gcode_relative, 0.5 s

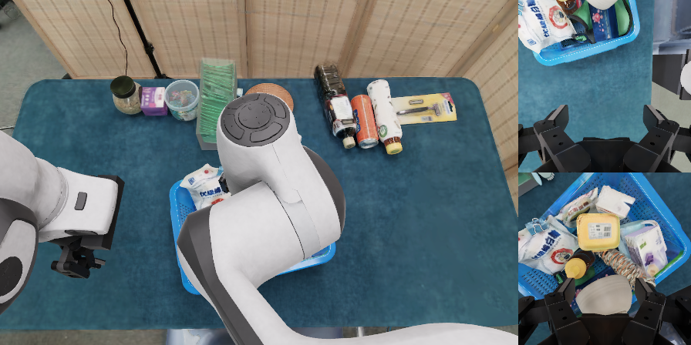R 401 -2 239, 1 0 -100, -43 -90 -1, 69. L 325 249 300, -1 -1 -100, -100 0 1, 85. Camera 226 -16 842, 38 2 -93, 5 -100 0

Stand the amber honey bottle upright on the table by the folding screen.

T1 G91 G1 X7.4 Y23.9 Z-12.7 A0.1 B0.0 C5.9 S63.5
